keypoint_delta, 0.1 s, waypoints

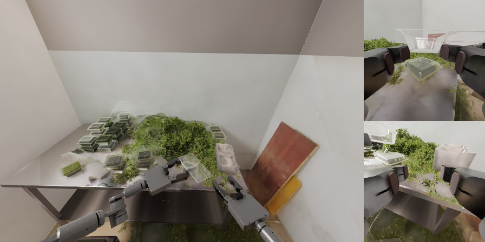R 285 769 532, -30 23 93, 95 1 31, 101. L 41 704 605, 85 5 53, 53 2 -85, 72. Base. Camera 816, 1 49 87, 100 -2 0

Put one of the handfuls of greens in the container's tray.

R500502499510496504489495498 L500500500491500515509501486 B500500500
